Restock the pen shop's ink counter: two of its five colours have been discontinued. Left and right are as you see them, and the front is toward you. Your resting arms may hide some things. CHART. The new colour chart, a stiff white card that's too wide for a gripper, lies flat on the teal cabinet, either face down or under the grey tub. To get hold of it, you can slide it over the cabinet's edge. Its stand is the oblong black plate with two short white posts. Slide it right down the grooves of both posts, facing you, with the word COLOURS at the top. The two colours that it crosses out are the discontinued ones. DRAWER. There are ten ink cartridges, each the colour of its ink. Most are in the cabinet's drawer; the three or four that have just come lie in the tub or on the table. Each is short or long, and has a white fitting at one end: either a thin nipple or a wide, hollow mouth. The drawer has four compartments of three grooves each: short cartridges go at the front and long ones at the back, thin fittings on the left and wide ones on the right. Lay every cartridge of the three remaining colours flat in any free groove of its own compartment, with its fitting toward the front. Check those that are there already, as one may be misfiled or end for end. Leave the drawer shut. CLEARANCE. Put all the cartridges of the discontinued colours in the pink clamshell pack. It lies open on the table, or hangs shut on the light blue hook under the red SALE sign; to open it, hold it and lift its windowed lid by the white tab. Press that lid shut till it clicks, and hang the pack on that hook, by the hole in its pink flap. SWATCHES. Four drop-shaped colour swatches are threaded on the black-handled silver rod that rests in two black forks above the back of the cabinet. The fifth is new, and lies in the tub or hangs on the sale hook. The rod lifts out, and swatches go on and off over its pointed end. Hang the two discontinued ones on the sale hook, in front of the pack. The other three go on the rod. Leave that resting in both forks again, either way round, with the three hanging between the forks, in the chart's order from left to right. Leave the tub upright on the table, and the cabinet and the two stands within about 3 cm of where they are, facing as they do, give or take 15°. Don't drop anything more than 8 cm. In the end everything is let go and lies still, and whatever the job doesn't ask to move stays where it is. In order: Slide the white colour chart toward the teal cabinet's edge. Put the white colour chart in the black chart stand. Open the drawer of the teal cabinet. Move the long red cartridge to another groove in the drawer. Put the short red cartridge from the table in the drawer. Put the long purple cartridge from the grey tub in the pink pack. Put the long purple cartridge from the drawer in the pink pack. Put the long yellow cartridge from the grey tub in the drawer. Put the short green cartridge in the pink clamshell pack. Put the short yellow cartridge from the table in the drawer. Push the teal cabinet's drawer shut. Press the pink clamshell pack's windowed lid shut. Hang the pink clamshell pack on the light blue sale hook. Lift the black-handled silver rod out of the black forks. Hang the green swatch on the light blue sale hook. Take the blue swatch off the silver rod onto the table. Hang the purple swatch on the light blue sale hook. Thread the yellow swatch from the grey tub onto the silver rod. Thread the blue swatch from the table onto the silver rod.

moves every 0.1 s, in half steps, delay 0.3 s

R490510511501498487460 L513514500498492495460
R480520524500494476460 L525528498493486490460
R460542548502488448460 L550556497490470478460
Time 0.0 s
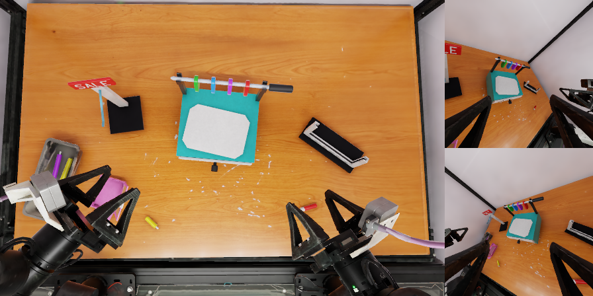C585 R538614240457543579583553517089 L463612248564528571568437463088

R445552567505480427460 L561564502492454465476
R434548586511470410460 L572570507494436446482
R430538598516464404474 L570566519497420430494
R432534603518456400494 L566560533499410411500
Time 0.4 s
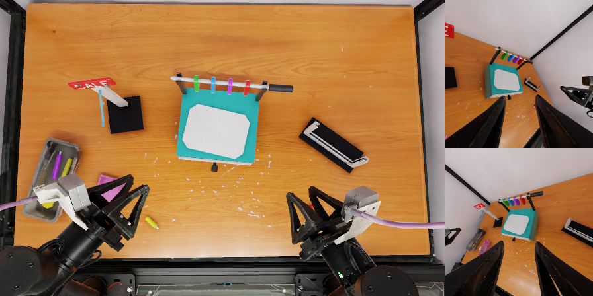C585 R535622243461553575589542517036 L470622245563533570569434470038

R433528601519452398500 L562548538504404396500
R434530599513446396500 L558534536511406382500
R437538594508444393500 L559516530518410367500
R446536583502446400500 L560508523520418362500
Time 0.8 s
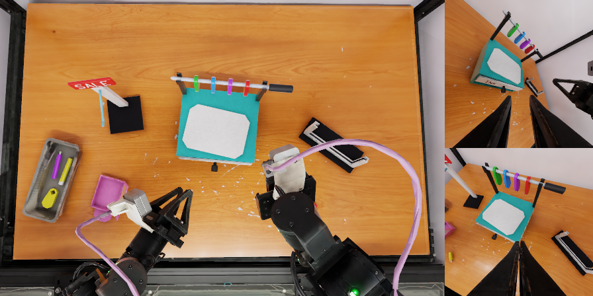C585 R523637257477571567594498534000 L487646241550533580563423493026

R455534569501448408500 L566506515518428361500
R465526556499452418500 L560490513518438365500
R470520550497456426500 L546486510515446377500
R472516546494460431500 L528490506511456401500
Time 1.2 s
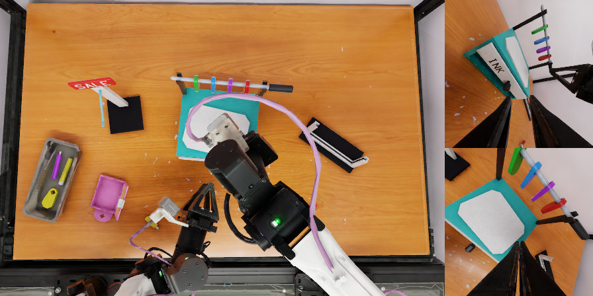C585 R512647272494578563571459557000 L498663243527518594532406509026

R474516543493462435500 L521502503507466424500
R487526542494468446500 L506500501506478450500
R500536542496474456500 L502496501504486469500
R513536535498484471500 L498492499502492481500
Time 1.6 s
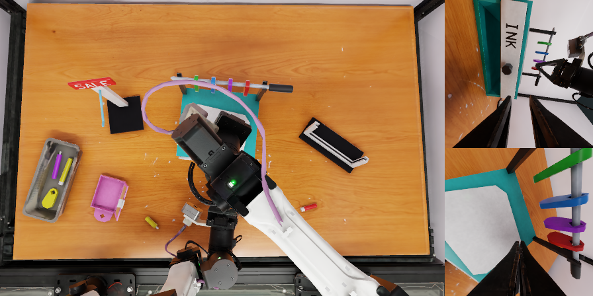C585 R505654281507580560542443571000 L508666245510502600481402504026

R515528538502490481500 L503492499501496487500
R511506534507496490500 L506492501502498490500
R508490530509498495500 L509492500502500492500
R503484521508500497500 L509494500
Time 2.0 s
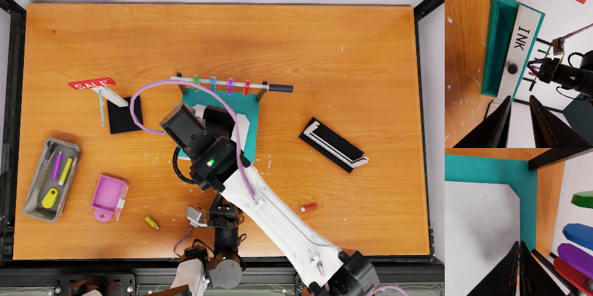C585 R504663285514581557521441578000 L507666245503500600467406501026

R501484516508500497500 L507500499
R502486514508500497500 L503502499
R502486514508500497500
R502486514507502499500
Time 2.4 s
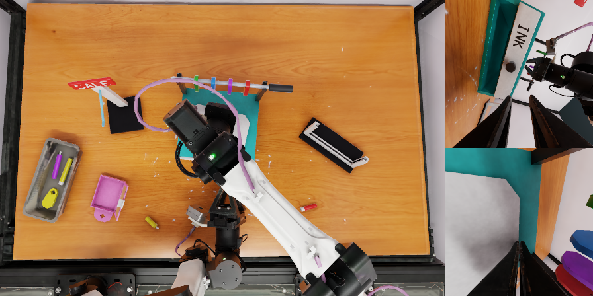C585 R505664287515581557519441578000 L508665245502499600463407500026

R502488510
R501490507
R500494504
hold
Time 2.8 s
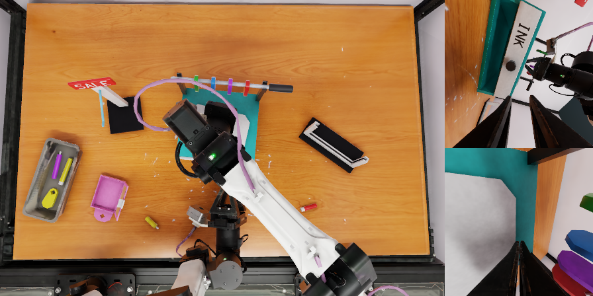C585 R505663288515579559518439577000 L508665245502499600463407500026

hold
hold
hold
hold
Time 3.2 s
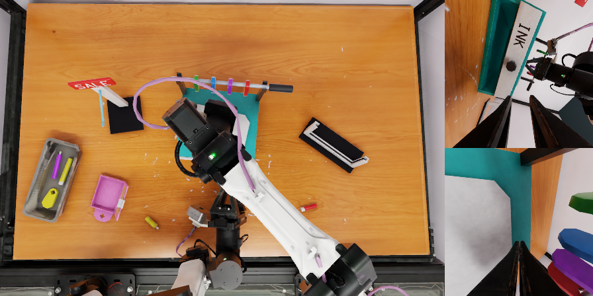C585 R505662289516578560518438576000 L508665245502499600463407500026

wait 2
R502508505
R505514509
R504520511500502500500
R501524507
R499526502
R498526499
R499520497
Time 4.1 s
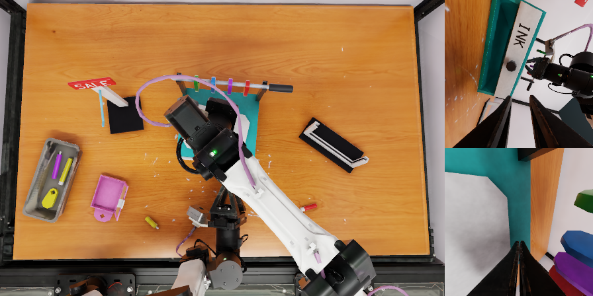C585 R506664290516578560519438576000 L508665245502499600463407500026

R503520493
R501522474
R500524458495500497500
R499522445495500497500
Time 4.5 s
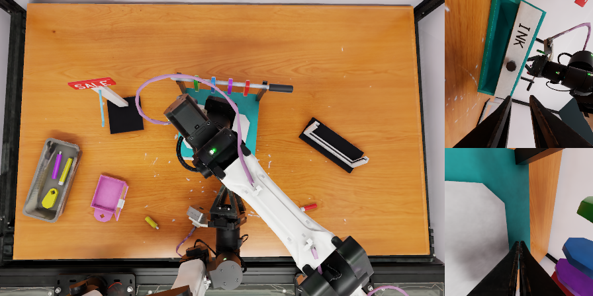C585 R505665292515577562521437575000 L508665245502499600463407500026

R498512437
R498512424494498499500
R495512416490498498500
R496514419489498499500
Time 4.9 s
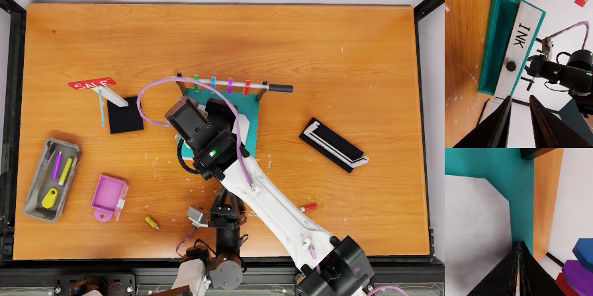C585 R505666290516576563521435573000 L508665245502499600463407500026

R494516422489498499500
R500516434487498499500
R501518445487498499500
R502518453487498499500
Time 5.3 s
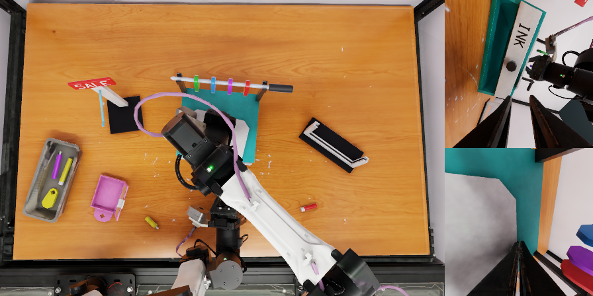C585 R504666284517575564521434572000 L508665245502499600463407500026

R503518455487496499500
R503518455486496498500
R503518455486496498500
R503502460486496498500
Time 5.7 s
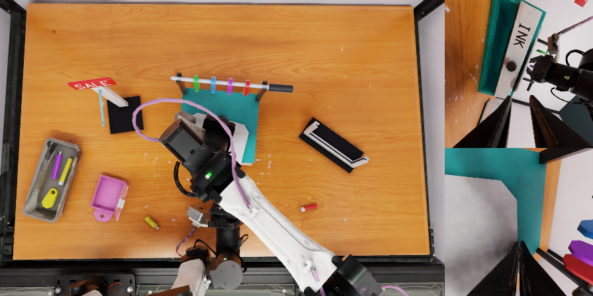C585 R504665282517575564522434571000 L508665245502499600463407500026

R503484470488498497500
R504472482492498498500
R502460492
R498460499
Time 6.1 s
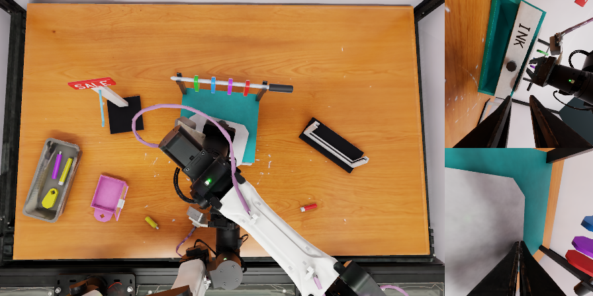C585 R504665279517576563521435573000 L508665245502499600463407500026

R495462506
R490462513506500507500
R488462516507500508500
R488462516509500509500
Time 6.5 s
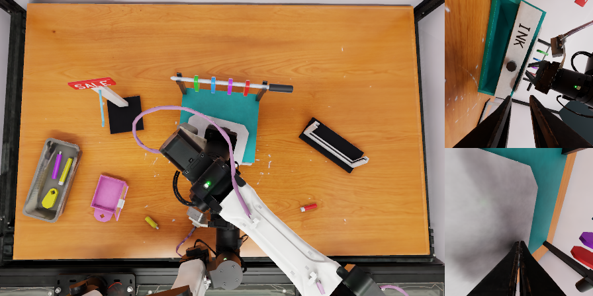C585 R506665275519580558518440578000 L508665245502499600463407500026

R487462518509500509500
R487464518509502509500
R491468515510502507500
R495478511507500503500
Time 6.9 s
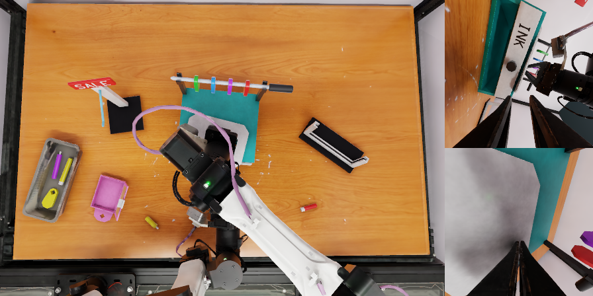C585 R506665274519580557517440578000 L508665245502499600463407500026

R502492505
R502498505
R503504503
R503504503
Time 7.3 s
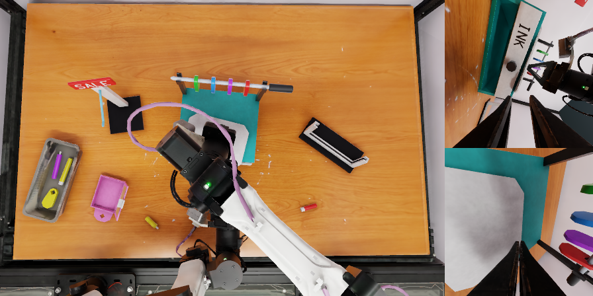C585 R504660276516579559520439576000 L508665245502499600463407500026

R503504503
R503504503
R504504502
R504506500
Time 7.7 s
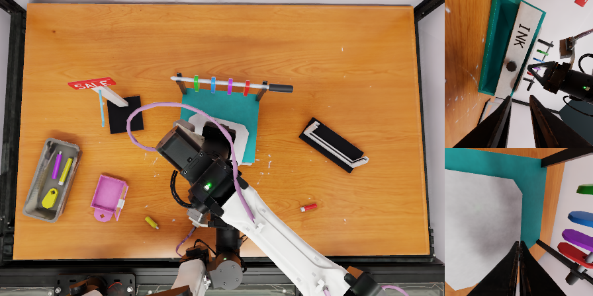C585 R504660276516579560520438576000 L508665245502499600463407500026

R504506500
R504506500
R503508497
R503508497
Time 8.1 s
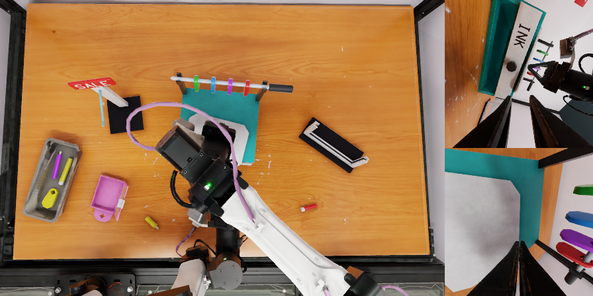C585 R504660277516578561520437575000 L508665245502499600463407500026

R503508497
R503506499
R501504498
hold
hold
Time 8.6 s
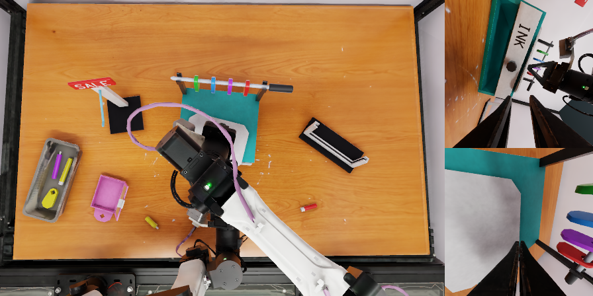C585 R504660277516578560520437575000 L508665245502499600463407500026

R505506513489500504500
R511510525480500506500
R511514538466500511500
R511520547457500513500
R509534533456498510500
R505544509457494507500
R498550486465492504500
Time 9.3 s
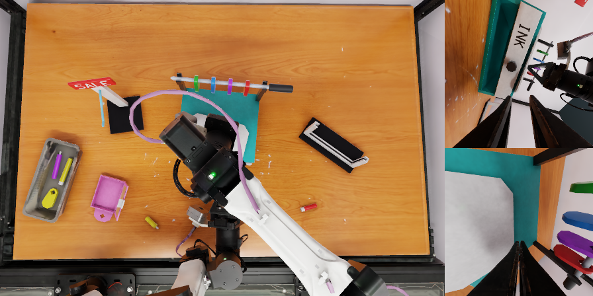C585 R505659281514581556523442578000 L508665245502499600463407500026

R492546479474492503500
R489542482483494503500
R491544487488496503500
R492542488488496501500
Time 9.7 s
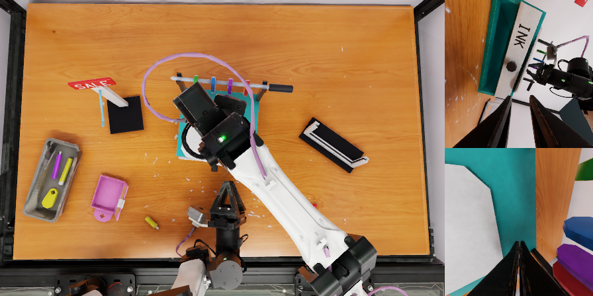C585 R508662287512589544525454585000 L508665245502499600463407500026

R493536490490498502500
R487526476491498505500
R482524458491498505500
R481522445491498505500
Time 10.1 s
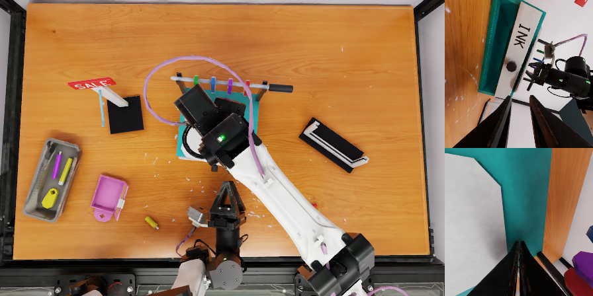C585 R508665285512590542524457587000 L508665245502499600463407500026

R481516436491498505500
R481516441489498504500
R484516453488500503500
R487516467487500505500
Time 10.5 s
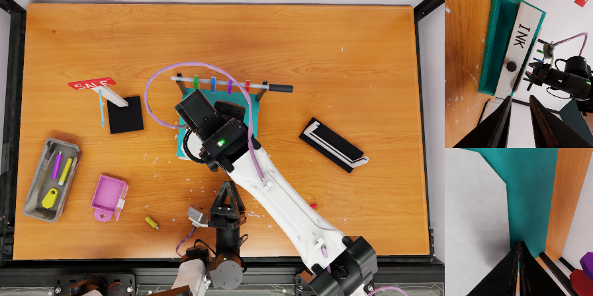C585 R508666284512589543523455586000 L508665245502499600463407500026

R488516473487500505500
R488516473487500505500
R488516473487500505500
R488500473487500505500
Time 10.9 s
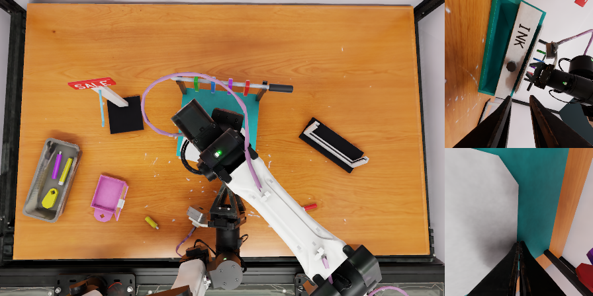C585 R507666280513589544523454586000 L508665245502499600463407500026

R490484473488498503500
R489470475489498504500
R491458482492498503500
R494460495
R497464507
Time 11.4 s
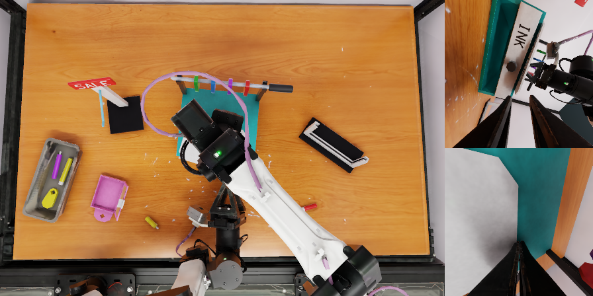C585 R507666278512590541524457587000 L508665245502499600463407500026

R499474511
R498476514508500502500
R496474518510502502500
R495474520510502502500
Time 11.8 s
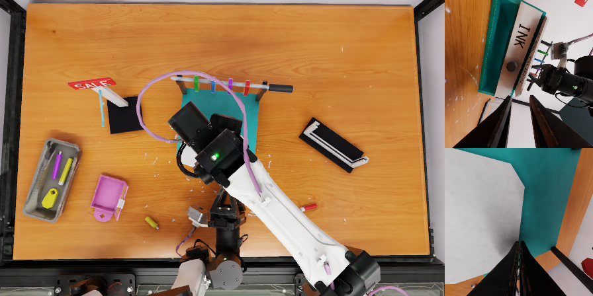C585 R506664275511593535523463590000 L508665245502499600463407500026

R495476520510502502500
R500482515508502502500
R505494509
R506498507
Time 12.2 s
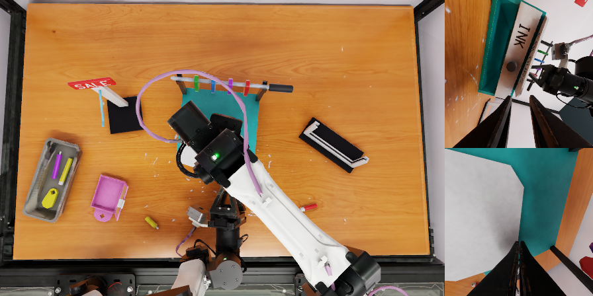C585 R505663275510593536523463590000 L508665245502499600463407500026

R504498506
R502500505
R503500503
hold
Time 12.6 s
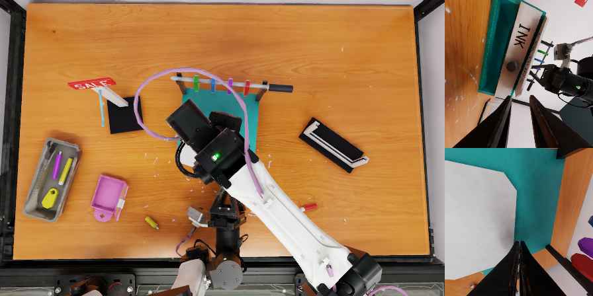C585 R505661276510592538524461589000 L508665245502499600463407500026

hold
L500500480
L499500460
L493496444499498506540
L487488437499498511540
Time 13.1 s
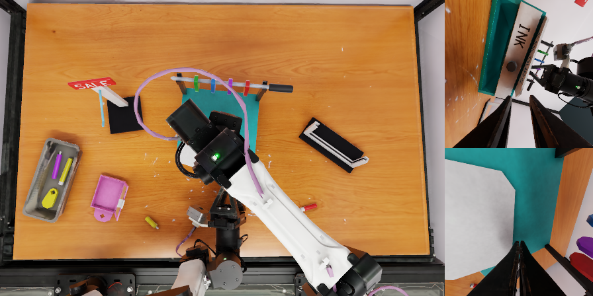C585 R505661276510592538524460589000 L508665244502499600463407500026

R503488497500498500526 L462472463497494525540
R503476495501498498526 L442454486497490540523
R513472477508494497521 L423438504494488557518
R522470462515488496500 L414438511490488570506
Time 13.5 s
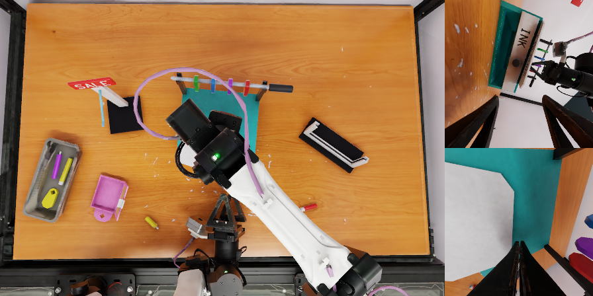C585 R505661277510592539524460588002 L507668236504501600468405502068

R536472437527482495500 L393452512480488590500
R532472427537472495500 L378464512473488606500
R520478432546468495500 L361478510461492617500
R510482445553468496500 L340492507449494629500
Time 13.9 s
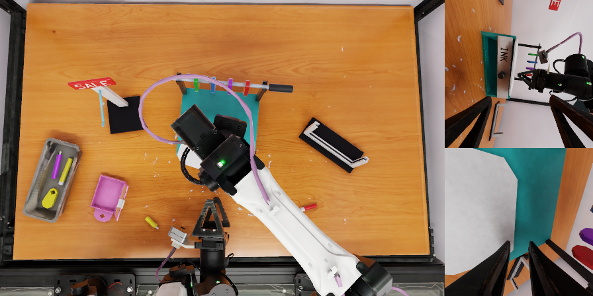C585 R509660273512591541523458588026 L497659235500504600489401504088

R504486458554470497500 L329498507439498631500
R502490461555472495500 L321494505430500626500
R501488465557476496500 L325492502424504617500
R498486466560478495500 L338492498420508606500
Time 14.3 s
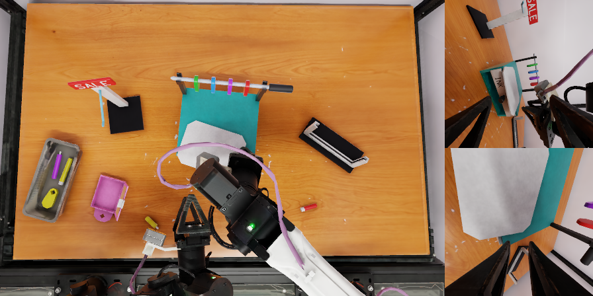C585 R516659259508582557510442581026 L483653237492514599526405515088

R495486469560482495500 L356498493420514591500
R493488468559486497500 L377508489420518577500
R487488472561490497500 L379514490415524564500
R486490474562494500500 L380508493413526554500
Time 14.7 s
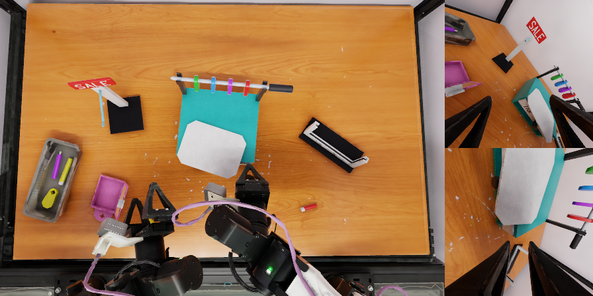C585 R519661250501566575498425566026 L459650240478536591562433541088

R478492476565500504500 L370506495407534538500
R472496480565506506500 L367508496400542526500
R460506492560512508500 L365518497400550506500
R453504502558516514500 L373524498405558487500
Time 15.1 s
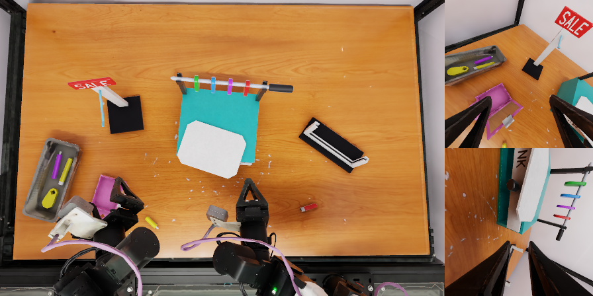C585 R519663243496545589492411544026 L437653240465561572576473559088

R455492517549518518500 L395536502421562470500
R456484524539516520500 L413540506437564460500
R463472518527512522500 L450530512461558460500
R473464512518508519500 L470516517478550466500
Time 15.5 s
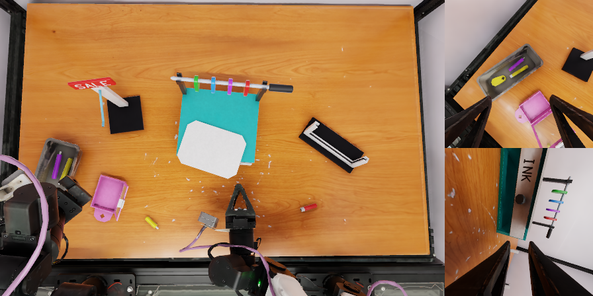C585 R514669242498522598489403521026 L409656239466587536578505562088

R488470503512504512500 L495500520495538478500
R493486501506502505500 L507488519501528487500
R491494500 L508482517505518494500
R492502498 L506480516506510496500
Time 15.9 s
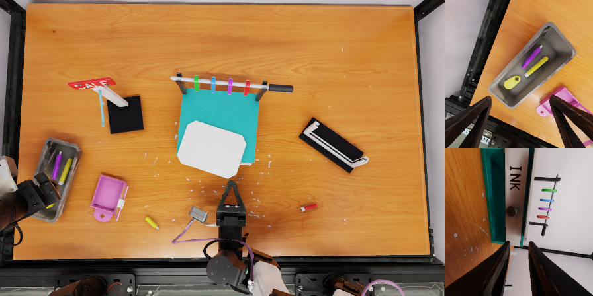C585 R509668245502509600498400509026 L396664238487598516588504547088

R492506498 L503480517508508497500
R492506498 L501482516508506497500
R495504497 L500484515507504499500
R495500497 L500490509
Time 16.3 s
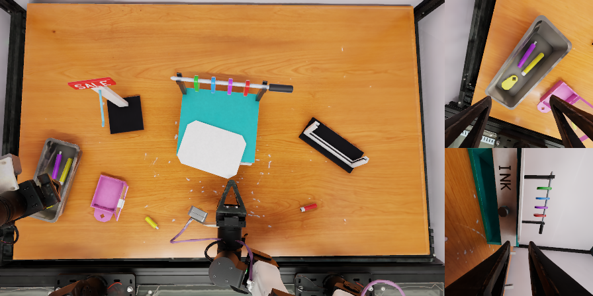C585 R509666245503507600500400507026 L398664238492598515592501540088

L498494504
hold
hold
hold
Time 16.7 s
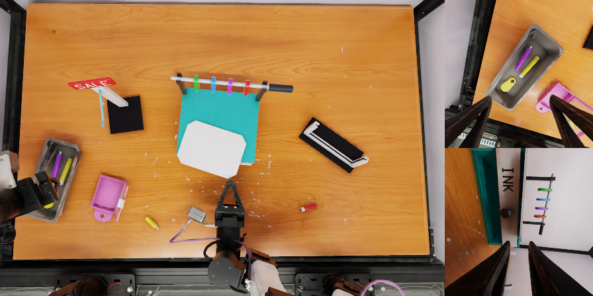C585 R509666245503506600499400507026 L398663240493598518593500538088

R501500516
R502498529
R501498545
R503498554
R504502553
R500504547
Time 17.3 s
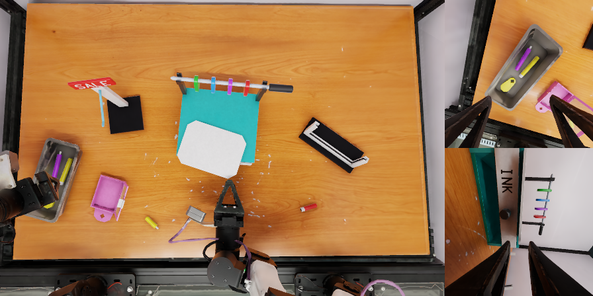C585 R508666246503506600500400506026 L398662240493598518593499538088

R496504531
R495502520
R497496512500496500475
R498490508500496500475
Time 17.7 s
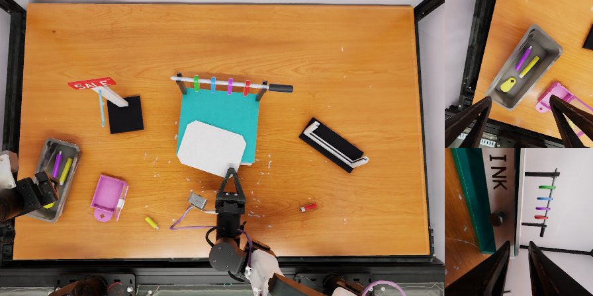C585 R509666252505506600499400507026 L398662240493598518593499538088

R500490509500498500486
R500494509
R501494507
R501494507
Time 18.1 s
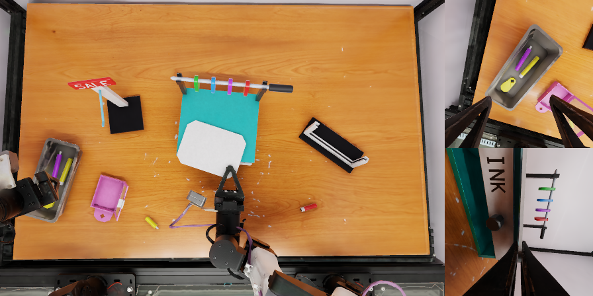C585 R509666253504506600500400506003 L398662240493598518592499538088

R501496507
R501496507
R500478500
R498462490
R510442489496498494498
R523432489494500493498
R557426496480500482498
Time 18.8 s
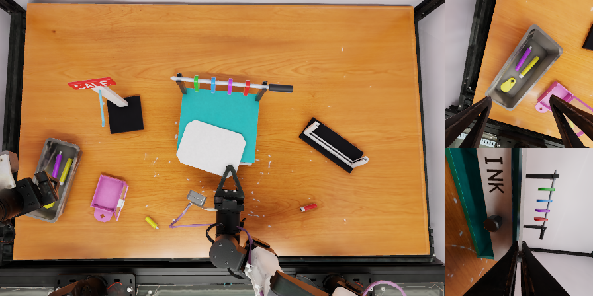C585 R508665254504506600499400507003 L398662240493598519592499538088

R585430502470500470498
R617442508449502463498
R640462512433504460498
R636496510415504460498
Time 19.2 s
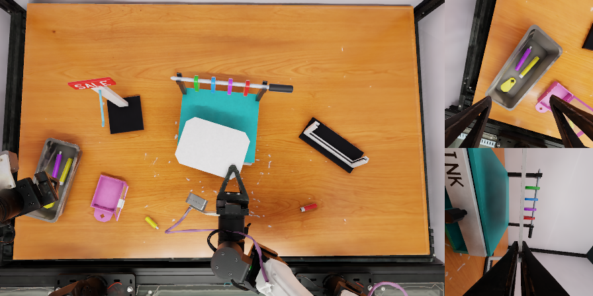C585 R511649254503508600497400508003 L398662240493598519592499538088

R635508508403502466498
R639512500399506480498
R639514490399510490498
R626526479402512503498
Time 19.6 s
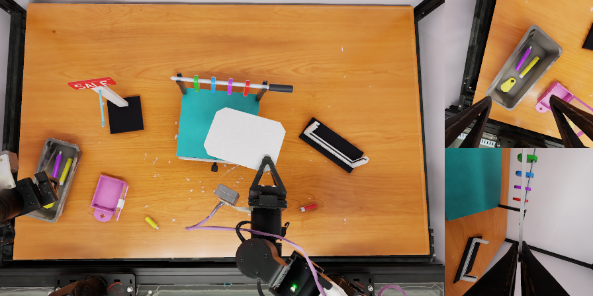C585 R528636258507527596487405528003 L398662240493598519592499538088

R604542471406512512498
R590556471408514521498
R586556476411520531498
R588552481414526544498
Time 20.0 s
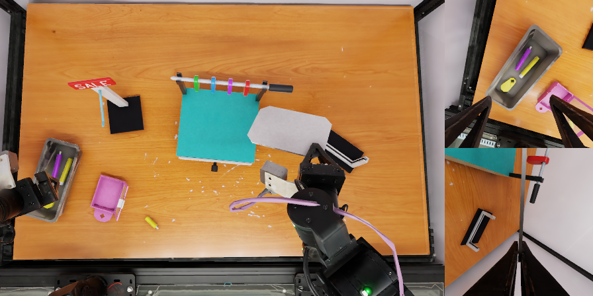C585 R550629262515561578489423562003 L398662240493598519592499538088

R588548481418532552498
R579550482424534559498
R568552481429534562498
R551552480438530562498
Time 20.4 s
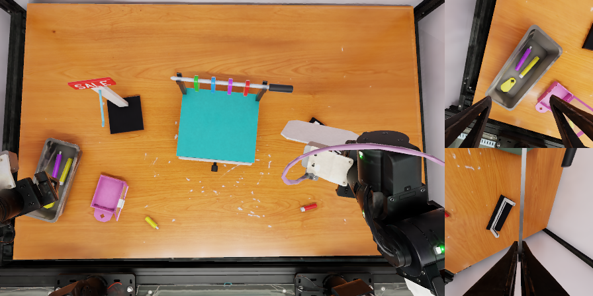C585 R567633263514587547510452587003 L398662240493598519592499538088

R540548481447530561498
R531548481456528557498
R527546484461530555498
R521546492468526549498
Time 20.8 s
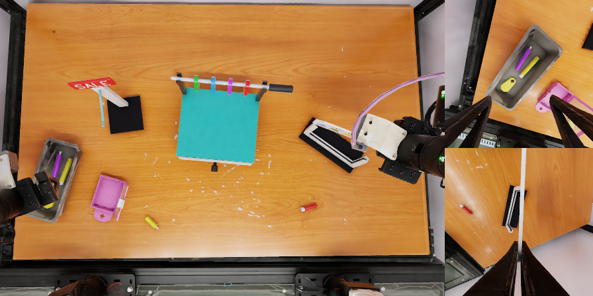C585 R584639264496598517539486591003 L398662240493598519592499538088

R518548499473522545498
R507542508478514534498
R502536514481506526498
R491524509487500518498
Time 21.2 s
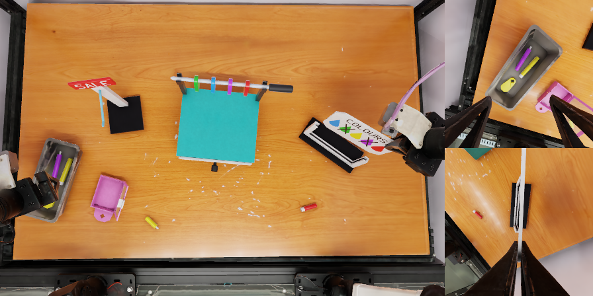C585 R592645264476597504555510583003 L398662240493598519592499538088

R487514500491500515498
R483508490491500514498
R484504488492500512498
R485506489492500512498
